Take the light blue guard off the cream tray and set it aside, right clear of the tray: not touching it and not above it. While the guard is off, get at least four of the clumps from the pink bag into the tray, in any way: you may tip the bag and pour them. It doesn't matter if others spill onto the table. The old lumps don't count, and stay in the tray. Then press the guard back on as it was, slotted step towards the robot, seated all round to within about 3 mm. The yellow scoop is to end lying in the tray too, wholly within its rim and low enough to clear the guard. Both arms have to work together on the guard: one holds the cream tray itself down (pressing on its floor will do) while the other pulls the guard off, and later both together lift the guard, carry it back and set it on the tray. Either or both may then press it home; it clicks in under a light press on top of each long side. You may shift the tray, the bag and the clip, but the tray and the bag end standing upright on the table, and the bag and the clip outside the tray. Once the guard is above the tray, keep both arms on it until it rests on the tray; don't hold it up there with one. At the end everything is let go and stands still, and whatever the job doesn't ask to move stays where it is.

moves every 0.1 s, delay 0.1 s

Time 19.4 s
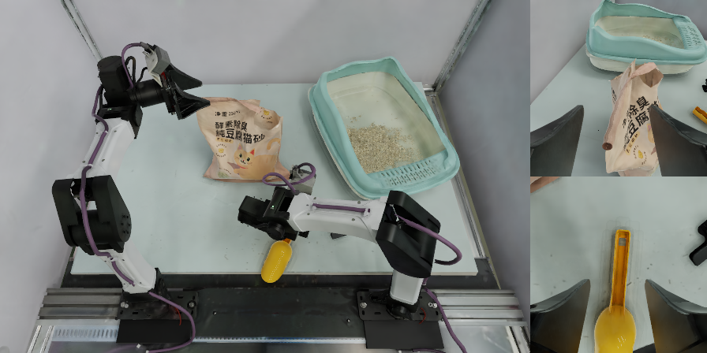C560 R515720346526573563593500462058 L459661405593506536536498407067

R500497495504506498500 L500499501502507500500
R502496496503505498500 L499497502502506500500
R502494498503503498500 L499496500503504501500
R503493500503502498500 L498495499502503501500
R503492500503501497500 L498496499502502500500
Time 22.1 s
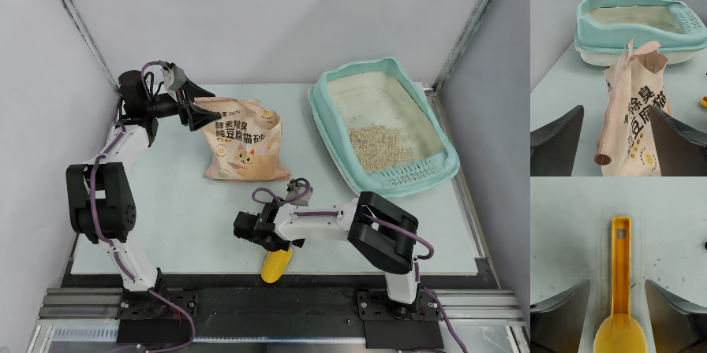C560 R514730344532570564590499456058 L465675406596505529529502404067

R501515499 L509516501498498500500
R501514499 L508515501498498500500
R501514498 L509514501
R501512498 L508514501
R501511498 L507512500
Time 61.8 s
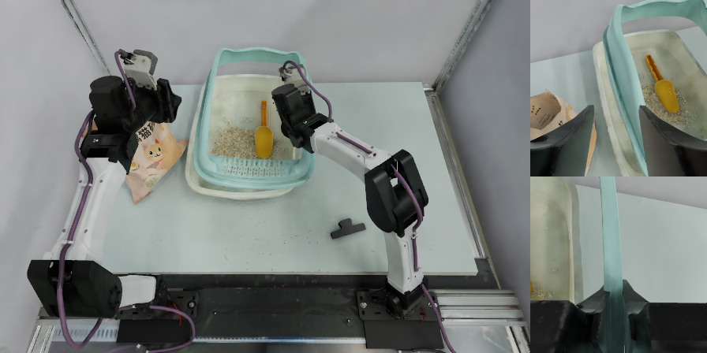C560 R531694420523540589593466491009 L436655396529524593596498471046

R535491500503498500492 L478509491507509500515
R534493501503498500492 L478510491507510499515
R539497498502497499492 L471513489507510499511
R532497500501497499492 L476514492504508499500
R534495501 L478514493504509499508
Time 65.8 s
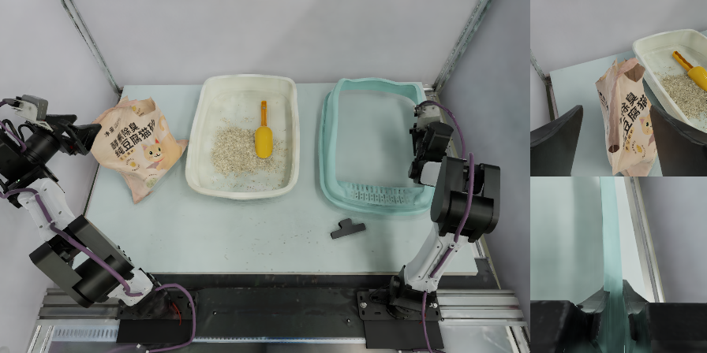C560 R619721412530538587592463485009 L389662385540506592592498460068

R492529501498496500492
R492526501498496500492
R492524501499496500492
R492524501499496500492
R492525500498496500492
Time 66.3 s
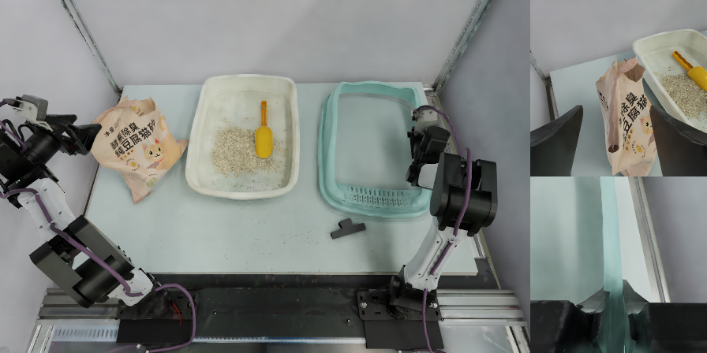C560 R619725412530538588592463485009 L389662385540506592592499460068

R492523500498496500492
R492519500498496500492
R492517500498496500492
R492517500498496500492
R492517499497496500492
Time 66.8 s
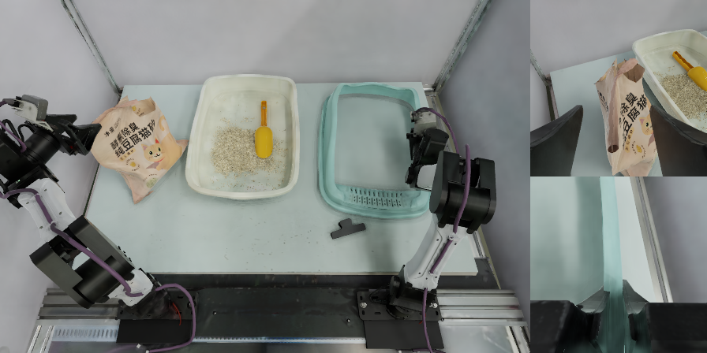C560 R619726412530537588592463485009 L389662385540505592592499460068

R492517499497496500492
R493512499497497500492
R495504501
R498498501
R500498501
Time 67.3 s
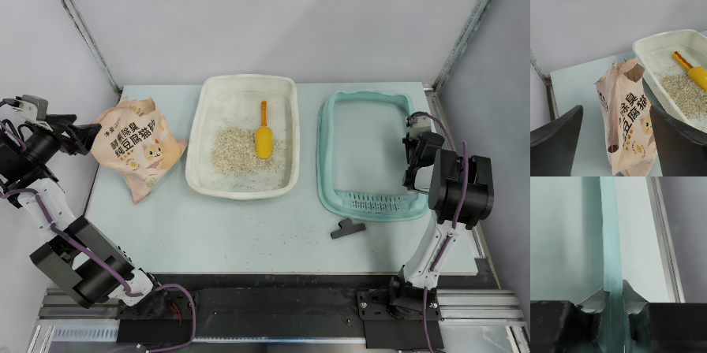C560 R617731412527540588592462489009 L389662385540505592592499460068

R501498500
R501498500
R501498500
R501498500
R501498500
R501498500
R501498500
hold
R501498500501500500540
R501499500501500500540
R501499500500500500540
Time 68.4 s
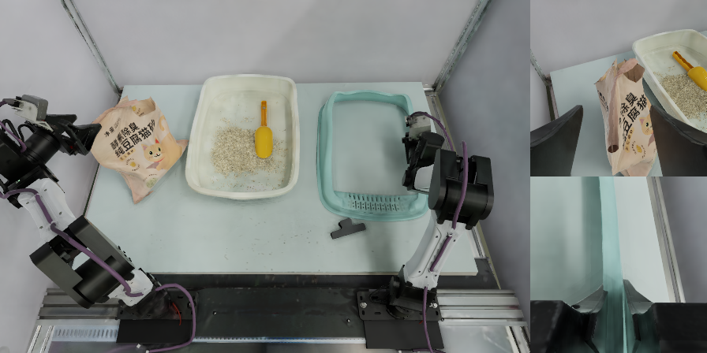C560 R616731412527539588592463489029 L389662385540505592592499460068

R501503498498500500521
R501505497497500500517
R501505497497500500510
R500505497
R500505497
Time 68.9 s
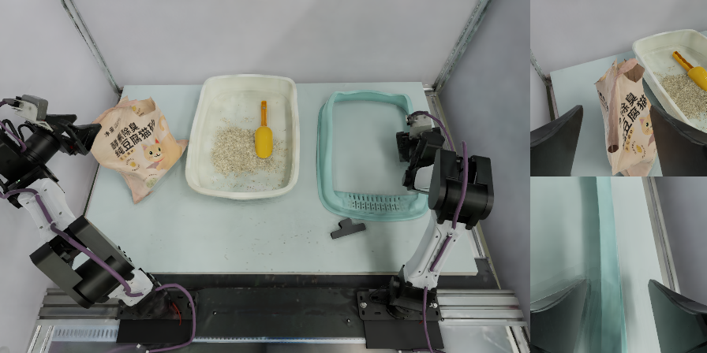C560 R617730412527538589592463488065 L389662385540505592592499460068

R501504497
R499492497
R497479496
R494459496
R492443496
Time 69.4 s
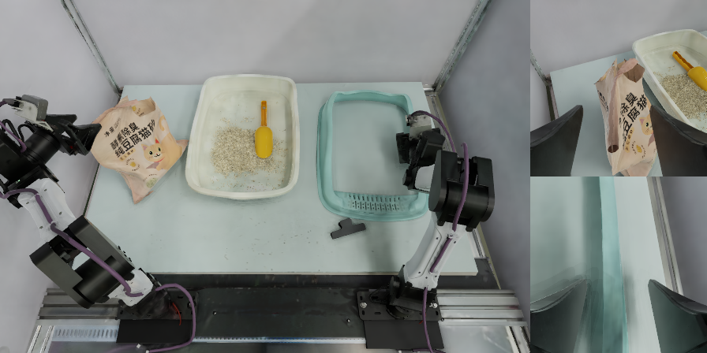C560 R616729411526541587592463489065 L389662385540505592592499460068

R488436497
R485437498500500500500
R474457501497500504500
R465478503494500508500
R459495505491500511500
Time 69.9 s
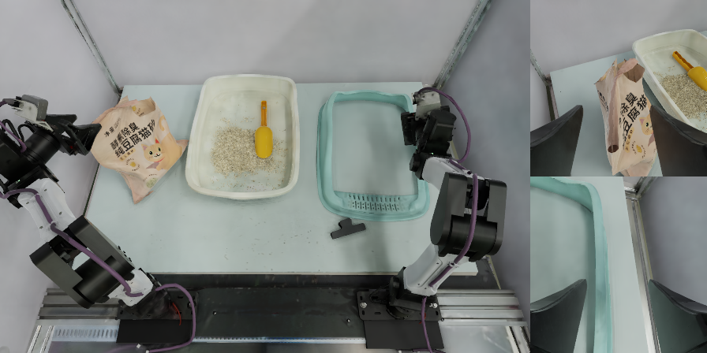C560 R610703411524535590592463490065 L389662385540505592592499460068

R456506506490500512500
R457507507492501512500
R457506509493502512500
R468508508494503510500
R468510509494503510500
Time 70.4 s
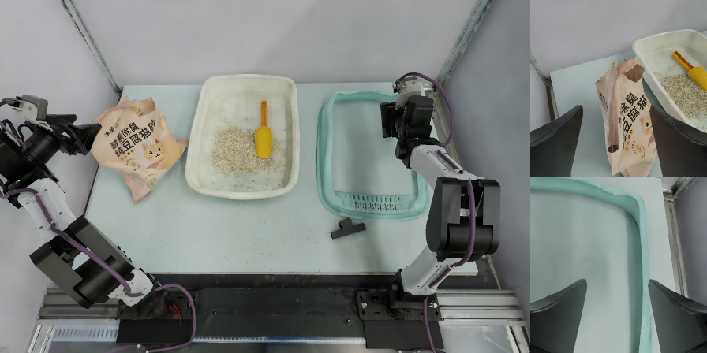C560 R591700415514545588597476497065 L389662385540505592592499460068

R467514510493503510500
R461515512492502511500
R467513511494501509500
R466512510494501510500
R465512510494502510500
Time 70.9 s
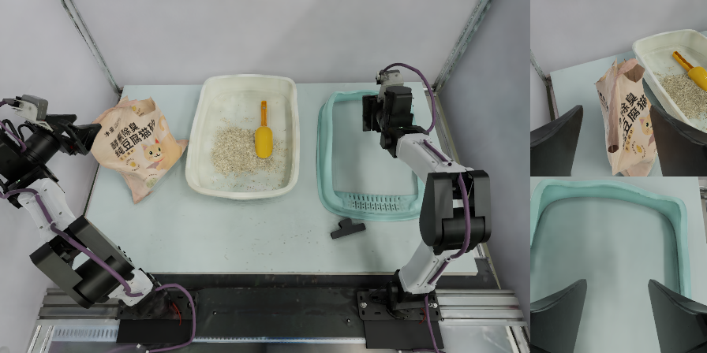C560 R578701418507551586599487500065 L389662385540505592592499460068

R458511514493501511500
R464511512494501509500
R464513510494501509500
R465514509493502510500
R459512513493501511500
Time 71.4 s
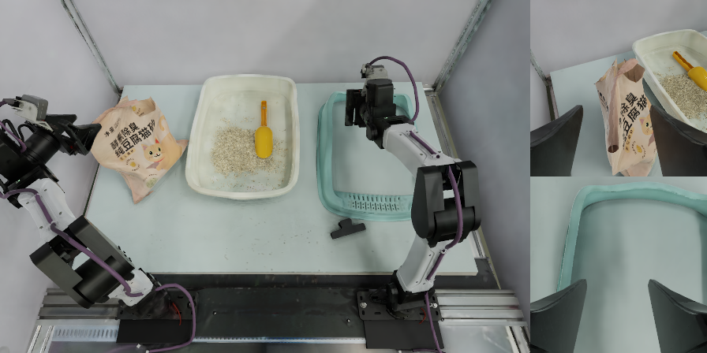C560 R565701421500555584600498501065 L389662385540505592592499460068

R464511511495501509500
R463513510494500508500
R462514509494501508500
R455513513494500509500
R462513510495500508500
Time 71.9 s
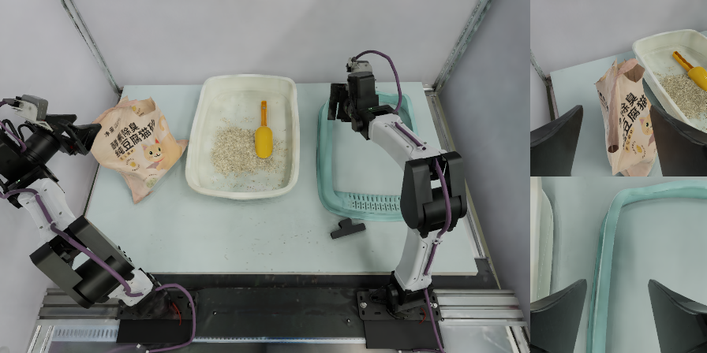C560 R550701426493558581600510502065 L389662385540505592592499460068

R461516507495500506495
R461517507495501505495
R458516509495501505500
R463515508496501504500
R469517505496502502492
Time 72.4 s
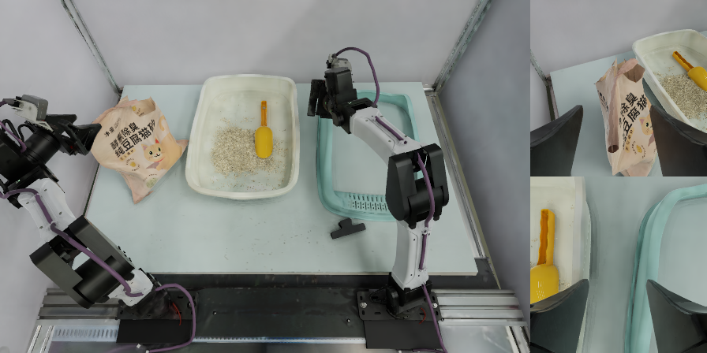C560 R535703428486559579598517505061 L389662385540505592592499460068

R477517505497503500492
R480515506498504499494
R481515506498503499500
R483515505498503498500
R487514505498503498500
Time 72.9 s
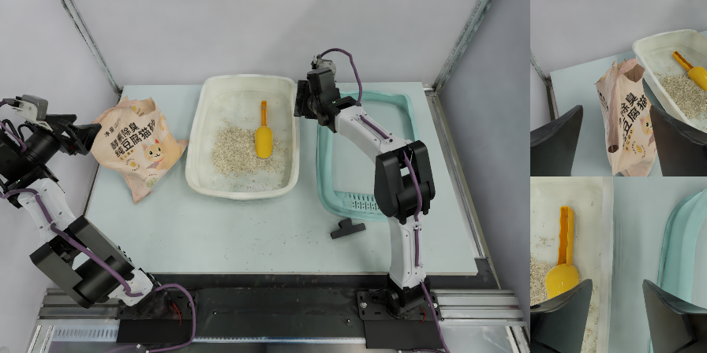C560 R526705429484560578598519505054 L389662385540505592592499460068

R490513505499503498500
R491513504499503498500
R491513504499503498500
R489513504499503498500
R491513504499503498500
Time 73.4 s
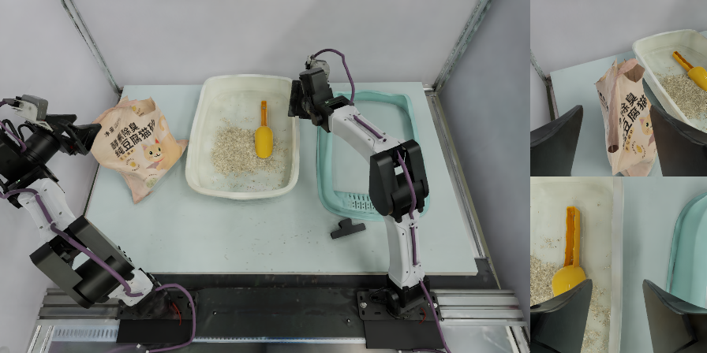C560 R522705429485560578598519504054 L389662385540505592592499460068

R494513503498503498500
R497513503498502498500
R500512504499503498500
R500512503499502498500
R500512503499502498500
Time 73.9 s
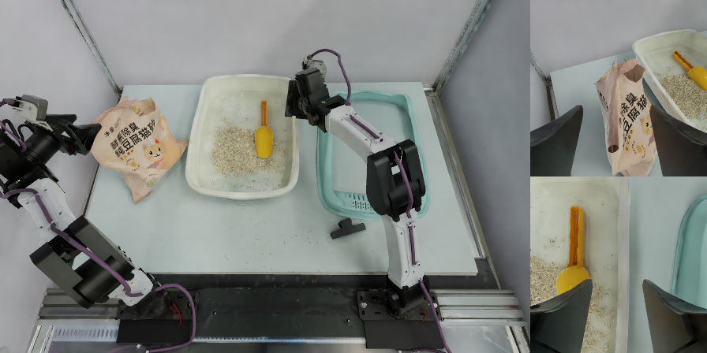C560 R520705430485561578598519504054 L389662385540505592592499460068

R499511503
R499507502
R498501501
R498497501
R499495501
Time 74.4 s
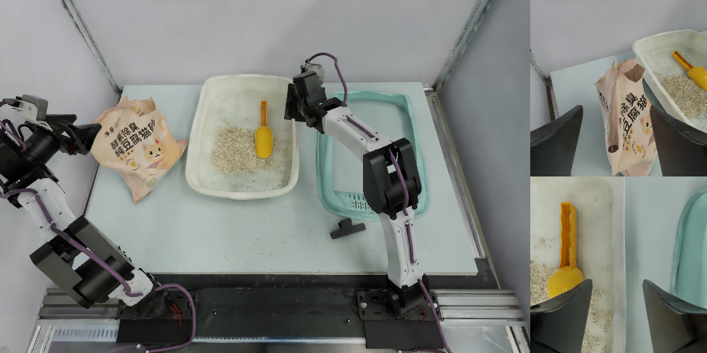C560 R520710430487562577598517502054 L389662385540505592592499460068

R500497501
R500498500
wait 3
R500503501 L501507503
R500508502 L502514506
R499515504 L504525511
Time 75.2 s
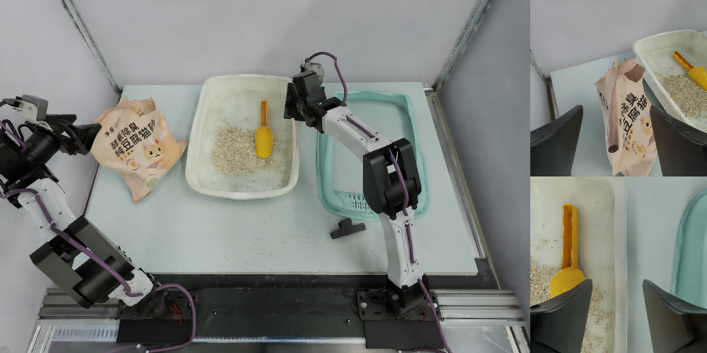C560 R520709430487562578598517502054 L389663385539505592592499461068

R499522506500501500500 L506532515
R499523505 L505526514
R500528504 L504524514
R500528503 L502518513
R500525503 L504519513
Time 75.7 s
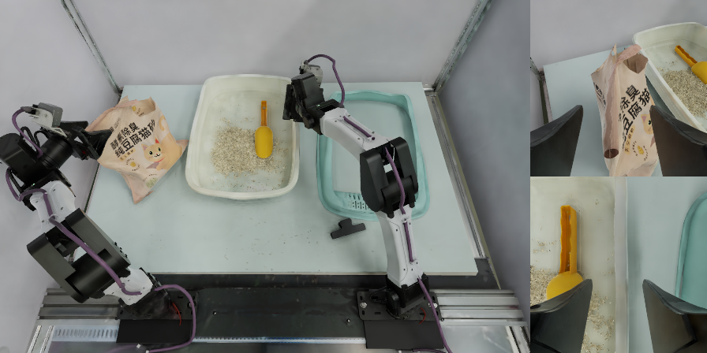C560 R519712432487561578598518502054 L391672388539506592592498461068

R501523501 L503516510
R501524500 L503514508
R502523500 L502510507
R502522500 L503511507
R502523500 L503512508
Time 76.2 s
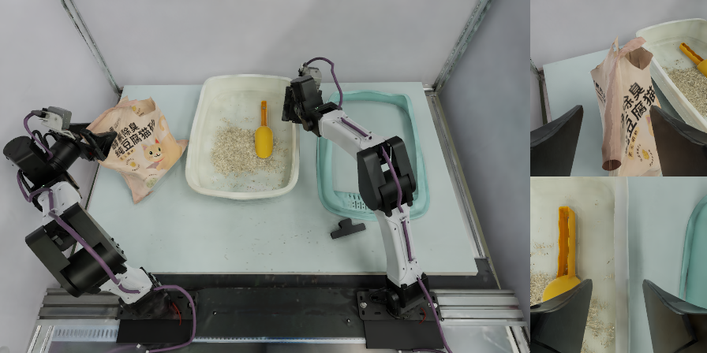C560 R519715433487560579598518502054 L392677391539506592592499461068

R502523499 L503513507
R502523499 L503512507
R502523499498501500500 L503512506
R503521498 L503509506
R503519498 L502507504
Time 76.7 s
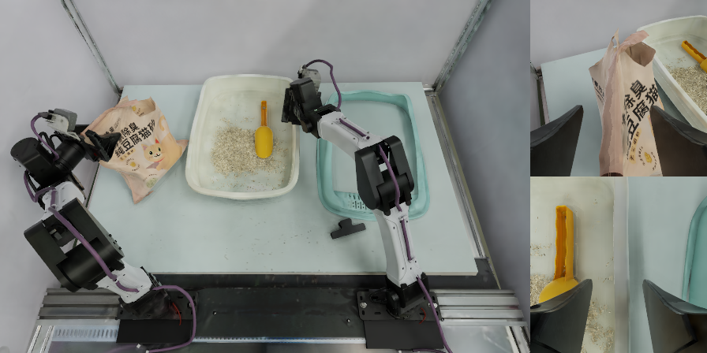C560 R519718434487560579598519502054 L392681393539506592592499461068

R503518498 L503505503
R503516498 L502504503
R503517498 L503504502
R503517498 L503504502
R503516498 L502504502
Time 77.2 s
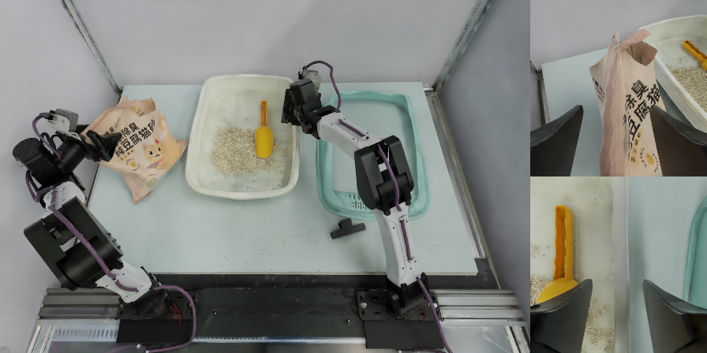C560 R519719434487560579598519501054 L392682393539505592592500461068

R503511498 L501503501
R502504499 L500502501
R501497501
R501495502
R501495501
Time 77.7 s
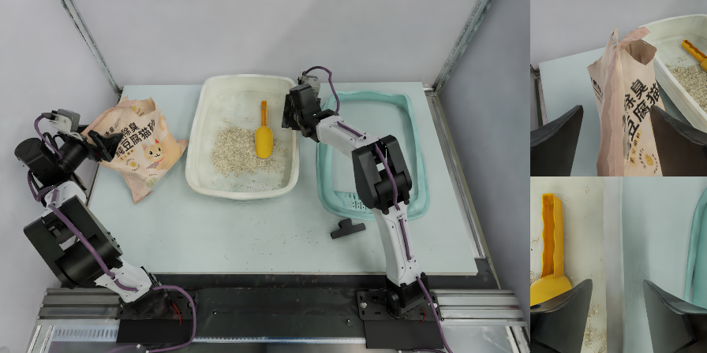C560 R519723433488562577598518501054 L393682394539506592592499461068

R501496501
R500496501
R500496500
R500496500
R500496500
R500496500
R500496500501500500460 L500500500501500500460
R500496500501500500460 L500500500501500500460
R500497500501500500460 L500500500500500500460
R501497500501500500484 L500500500500500500469
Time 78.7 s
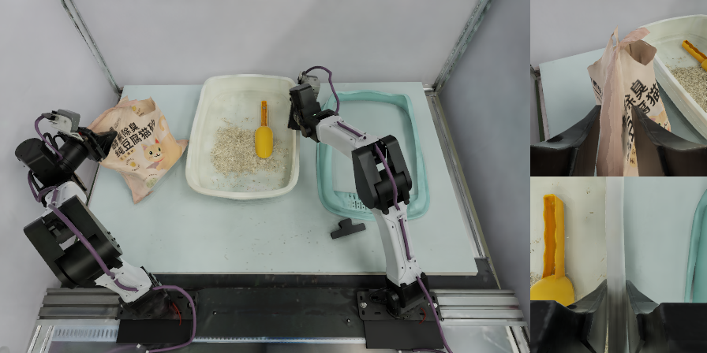C560 R519723433488562578598518501015 L393682394539505592592499461028

R501497500501500500486 L500500500500500500474
R501497500500500500487 L500500500500500500481
R500498500500500500487 L500500499500500500481
R500497500 L500499499500500500480
R500497500 L500500500
R500498500
R500498500
R500498500
R500498500
R500498500
R500498500
R500498500
R500498500
R500498500
R500498500
R500498500
R500498500
L511496497501501505490
R500499500 L522493494501503509490
L535489490502504515490
L546485486503507520490
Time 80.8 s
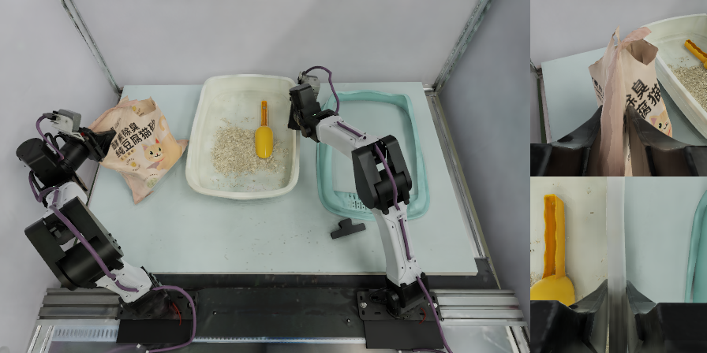C560 R519723433488562578598518501014 L394682393537507593593503462021

L547485486503508520490
L549484485503509521490
L549484485503510521490
L545483486504509520490
L547482486505511522490
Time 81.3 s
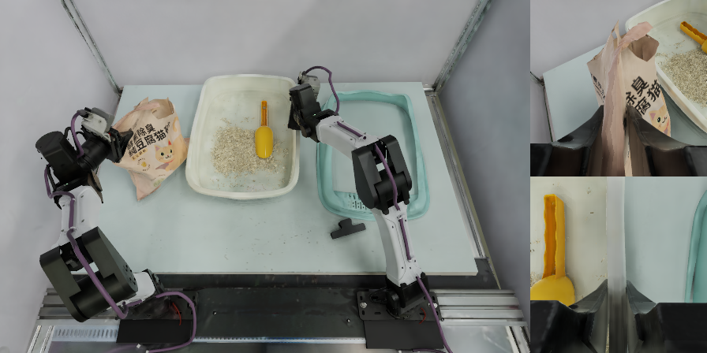C560 R519723433488562578598518501014 L409678390540515591588522458021

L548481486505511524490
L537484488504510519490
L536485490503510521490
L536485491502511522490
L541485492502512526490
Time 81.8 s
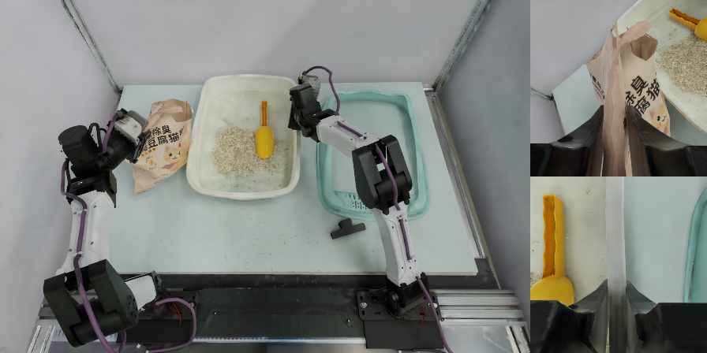C560 R520723433488562577598518501014 L422675388543521588576544452021

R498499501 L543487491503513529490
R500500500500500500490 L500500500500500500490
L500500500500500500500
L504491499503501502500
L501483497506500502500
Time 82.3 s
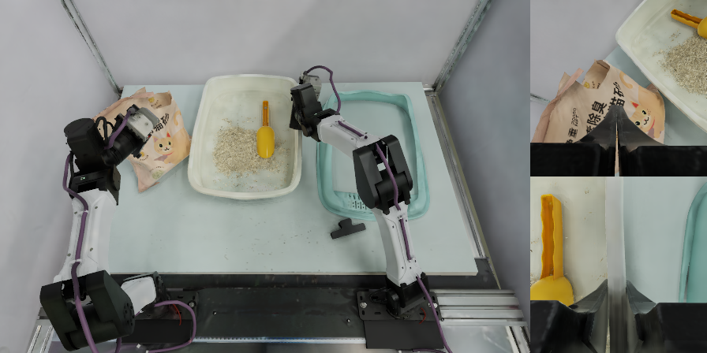C560 R520723433489563577599517500014 L426669388544521588571552452000

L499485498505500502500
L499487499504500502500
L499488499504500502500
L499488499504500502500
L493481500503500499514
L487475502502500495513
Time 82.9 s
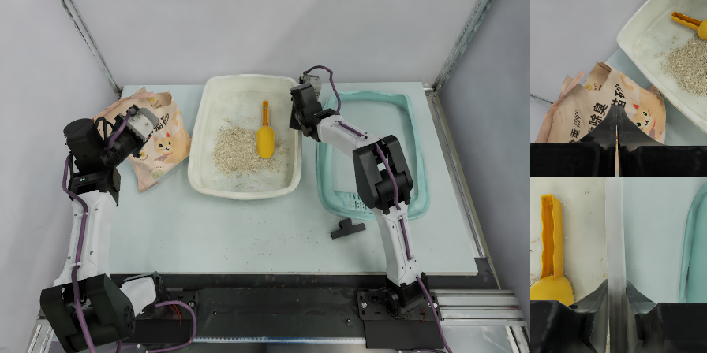C560 R520723433489563577599517500014 L426668388543520588571553453001

L478467504501500490534
L472466506497501484523
L468472507493503479538
L467476508491505475523
L466489507490506472525
